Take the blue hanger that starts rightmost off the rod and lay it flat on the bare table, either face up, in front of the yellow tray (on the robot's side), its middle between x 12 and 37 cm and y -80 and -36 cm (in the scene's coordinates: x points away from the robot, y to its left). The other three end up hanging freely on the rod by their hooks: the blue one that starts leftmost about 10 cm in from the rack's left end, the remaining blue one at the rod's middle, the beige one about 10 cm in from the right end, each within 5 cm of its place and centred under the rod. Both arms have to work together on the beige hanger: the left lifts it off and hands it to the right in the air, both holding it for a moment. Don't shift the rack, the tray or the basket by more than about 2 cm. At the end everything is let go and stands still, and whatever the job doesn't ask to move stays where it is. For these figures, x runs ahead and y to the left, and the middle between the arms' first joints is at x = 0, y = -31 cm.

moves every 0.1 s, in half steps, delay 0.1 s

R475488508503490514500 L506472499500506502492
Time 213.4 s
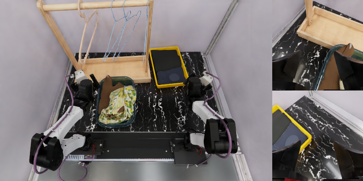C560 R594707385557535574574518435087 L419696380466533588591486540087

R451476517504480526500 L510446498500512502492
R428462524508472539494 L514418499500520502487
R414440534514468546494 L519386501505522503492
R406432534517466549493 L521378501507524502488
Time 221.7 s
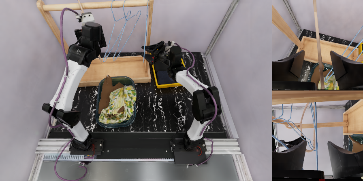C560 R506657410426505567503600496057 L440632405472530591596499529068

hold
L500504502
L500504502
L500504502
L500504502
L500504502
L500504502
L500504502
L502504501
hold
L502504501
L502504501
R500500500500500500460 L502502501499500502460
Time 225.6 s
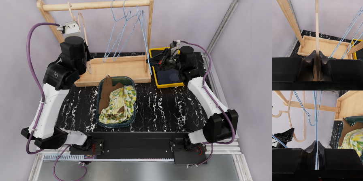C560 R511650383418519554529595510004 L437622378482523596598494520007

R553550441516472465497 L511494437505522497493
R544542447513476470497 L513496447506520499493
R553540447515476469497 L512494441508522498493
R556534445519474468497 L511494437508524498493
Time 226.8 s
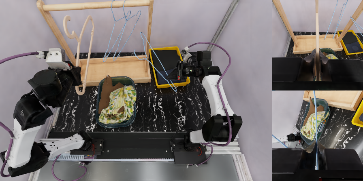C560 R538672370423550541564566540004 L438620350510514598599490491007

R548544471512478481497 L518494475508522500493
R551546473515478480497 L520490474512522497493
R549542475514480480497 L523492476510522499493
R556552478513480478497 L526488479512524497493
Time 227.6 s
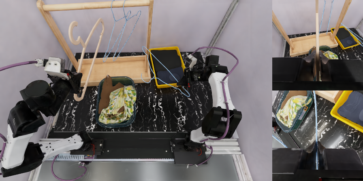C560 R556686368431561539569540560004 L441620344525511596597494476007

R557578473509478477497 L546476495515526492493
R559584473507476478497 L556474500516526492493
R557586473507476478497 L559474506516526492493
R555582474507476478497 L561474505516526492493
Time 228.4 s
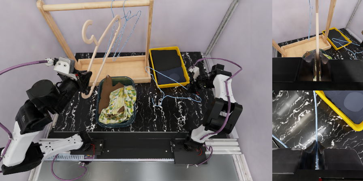C560 R576708367442573536562512577004 L452619345540505592592496460007

R544590485511474479497 L572478517515524494493
R540588486511474479497 L567474514515524492493
R536592489509476479497 L566472514516524490493
R529590491508478482497 L561470513516524490493
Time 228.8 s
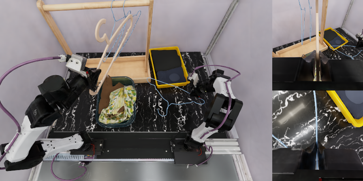C560 R584720367447578534553499585004 L461620348547504588588498453007

R523586492506482484497 L555472513516522490493
R516574490503486489497 L548470509514520490493
R509562487500492494497 L545470505514518490493
R502552485 L540474504514516490493
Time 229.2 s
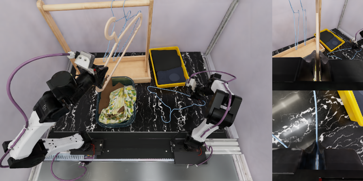C560 R588731368452581533544490589004 L468620351552503585585499448007

R497548480 L533472502514514490493
R492544477493500506497 L529470501514514490493
R492540475491502506497 L527470499514514490493
R489536474492502508497 L525472500512512491493
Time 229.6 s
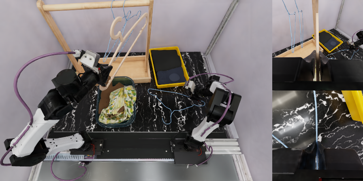C560 R589737369454582534542486590004 L472620353555502583583500445007

R489534474492502508497 L523474500512512491493
R489534472492502508497 L523474500512512491493
R488532470490502509497 L523476500512512491493
R486526470490502509497 L520476499512510491493
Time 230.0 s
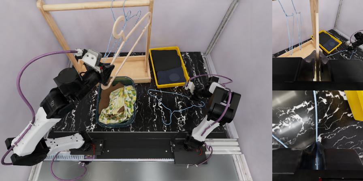C560 R590740369454582535542486590004 L474620353557501582582500443007

R486520470490502509497 L516478496511508493493
R486516470492502508497 L514476497511508493493
R486516470492502508497 L511476495510508491493
R486516470492502508497 L509476496510508491493
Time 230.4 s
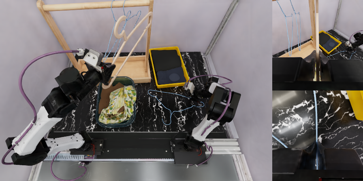C560 R590741369454582534542486590004 L475620354558501582582501442007

R487514472492502508497 L509474494510508491493
R488512476492502508497 L507476494510506491493
R490504484495502505497 L503478495509504494493
R491502490495502505497 L499484496505502495493
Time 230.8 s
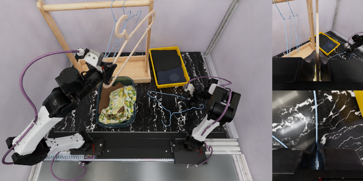C560 R589743367453582533543489590004 L477618354560498580580500440007

R492500492 L497488495
R493500496 L495494497
R493500496 L496498499
R493500496
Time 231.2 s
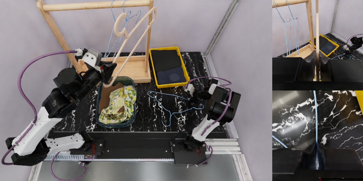C560 R589743367453582533543489590004 L476616353561495579579500439007

R495500495
R495500495
R497500497
hold
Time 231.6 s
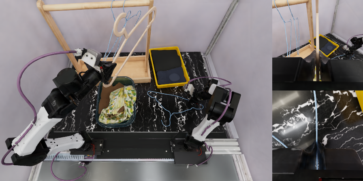C560 R588743366452581532543490590004 L476616353561495579579500439007

hold
hold
hold
hold
R500500502502500500529
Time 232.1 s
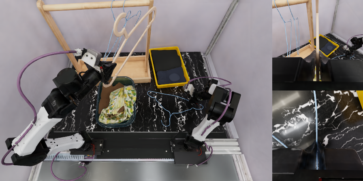C560 R588743366451581532543491590004 L476616353561495579580500439007

R500500502502500500529
R500500502502500500525
hold
hold
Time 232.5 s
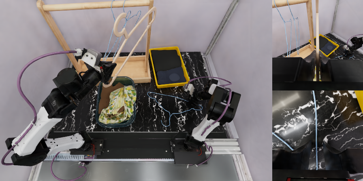C560 R588742366451581532544491589032 L476617353561495579580500439007

hold
hold
R502466500500500498508
R502430500500500498508
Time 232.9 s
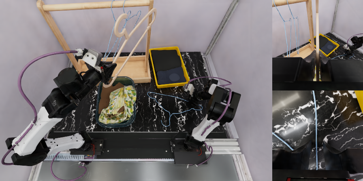C560 R588742366451581532544491590033 L476617353561496579580500439007

R473396501501512510514
R451368510506524517509
R419362512507534527512
R389368511505536536507
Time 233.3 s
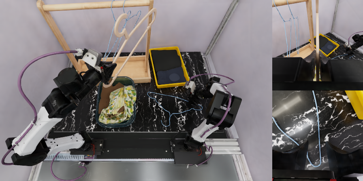C560 R585731365450579535550493586048 L476617353561496579580500439007

R377384504501536543508
R378398498497538546500
R387404502499536544505
R391400509503536543500
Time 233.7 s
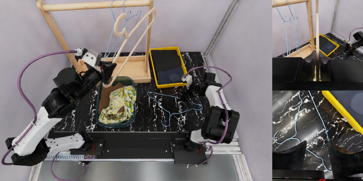C560 R567716364443570543563503578057 L476617353561495579580500439007

R394396512504534542500
R396396514505532544500
R398394513505532544500
R400392513505532544500
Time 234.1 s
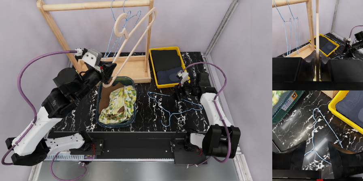C560 R550703362438560550571518568059 L476617353561495579580500439007

R400388513507534546500
R401384515510538547500
R403380516511542551500
R404376518511544553500
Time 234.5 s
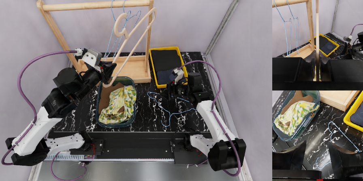C560 R532691358432549555572534560059 L476617353561495579580500439007

R408372521512546557500
R411368523513546559500
R417368521513548561500
R421364520516548562500
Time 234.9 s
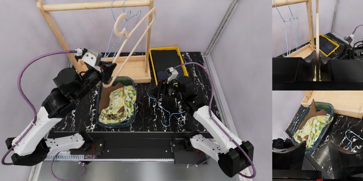C560 R515679355430536562570551550059 L476617353561495579580500439007

R426360519516550564500
R431356520517550568500
R435354519516552570500
R440348517516552572500
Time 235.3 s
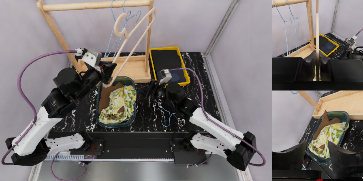C560 R500670352433522571564566540059 L476617353561495579580500439007

R469360522517544560500
R474350519516544564500
R474346513515544568500
R459344502514544573500
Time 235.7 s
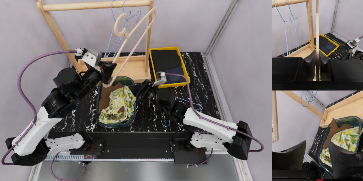C560 R491662352441510580556576532059 L476617353561495579580500439007

R455350495511544576500
R475360506509548576500
R488366511506548579500
R503382530506540566500
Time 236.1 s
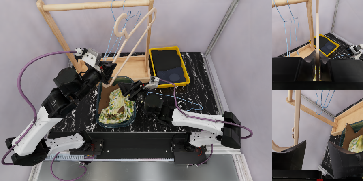C560 R479651350452496588542586527059 L476617353561495579580500439007

R513396542505530552500
R520408545506520540500
R519416541506514532500
R516422537505512528500 L505502497
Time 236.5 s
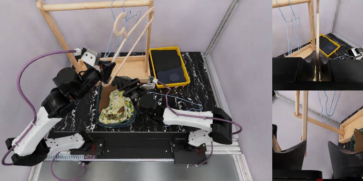C560 R477645354463490592532592523059 L475616354559495581581500441007

R510434531506508523500 L507502496
R506444525505506519500 L507502496
R506450523504504517500 L507502496
R504450524504504516500 L505502497
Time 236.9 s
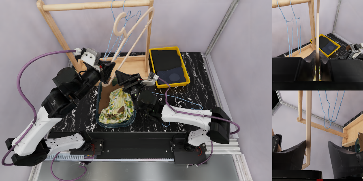C560 R477642358466487593528593523059 L475616354559495581581500441007

R504450524506504515500 L503502497
R504452516505504513500
R506456509505504511500
R507454504505504511500
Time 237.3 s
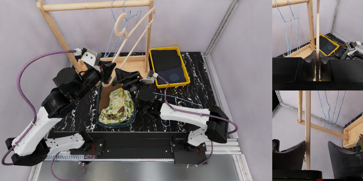C560 R477641361467487593527594522059 L476616354560495580580500440007

R509452504505504513500
R509454504505504513500
R509456504505504511500
R509460504505504511500
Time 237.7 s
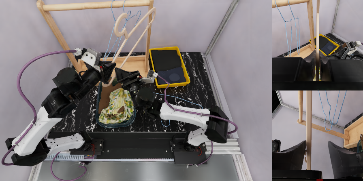C560 R477640361467486593526594523059 L476616354560495580580500440007

R509472504504504509500
R507486504501504506500
R505494503
R503498503
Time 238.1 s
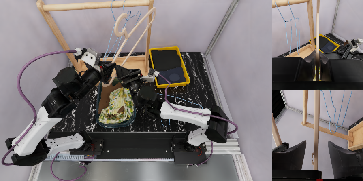C560 R477635361468484593522595524059 L476616354560495580580500440007

hold
hold
hold
R500502500500500498460
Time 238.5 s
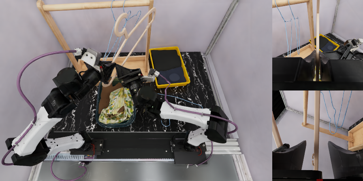C560 R478635361469483594522595524059 L476616354560495580580500440007

R500502500500500498460
R500500500500500498460
R500500500500500498479
R500502500500500498485
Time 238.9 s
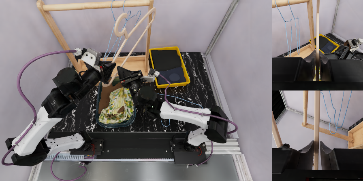C560 R478635361470483594521595524014 L476616354560495580580500440007

R500504500500500498488
R500504500500500498488
R500504500500500498488
R500504500
R500504500
R500504500
hold
R500504500
R500504500
R500504500
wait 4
L500502500500500500535
L500502500500500500535
L502500500500500500531
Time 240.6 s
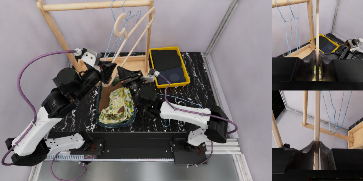C560 R478636362469484594523595523012 L476617353560495580580500440025

R501494498
R501492498
R501492498
R501492498
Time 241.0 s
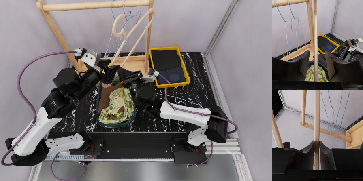C560 R477636362469485594524594523012 L476617353560495580580500440042

R501492498 L490486484
R501492498 L478470469
R501494498 L457460459
R501496498 L434450459502494500500
R523502486496484501490 L413468481502488501500
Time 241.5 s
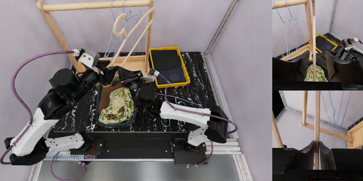C560 R478635362470484594522595523012 L475613350562494578578500438042

R546508472492470502490 L402492504501484504500
R545506472492470502490 L425508515498486507500
R550496463491464506490 L448532523496492507500
R539504457489456505490 L470550528494498510500
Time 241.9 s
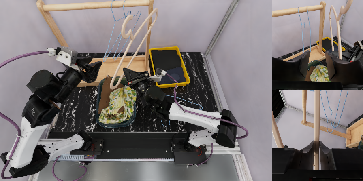C560 R486635359463484592520595524012 L459608350551490585586499448042

R524532463486458495490 L477554531492500508500
R526536463483458496490 L483560539494500508500
R523532459483454498490 L497556538497504505500
R523538461483456496490 L499556537499504504500
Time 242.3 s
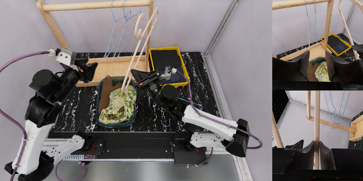C560 R494634355450485585514596525012 L453617356547496588588501453042

R528536464481456497490 L497558544499500504500
R523530461481456499490 L497552546
R518530465481458499490 L498546542505500503500
R518532466479460499490 L497548544505498503500
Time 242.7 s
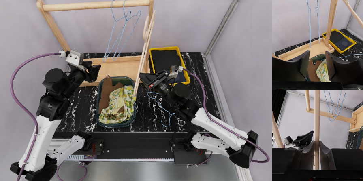C560 R501636352437489577511597522012 L452630364546501589589501454042

R519530468479458499490 L497546544507498502500
R517526471480462501490 L494542543507498502500
R519524470480462501490 L492552550505496503500
R520522466480460503490 L495552553505496503500
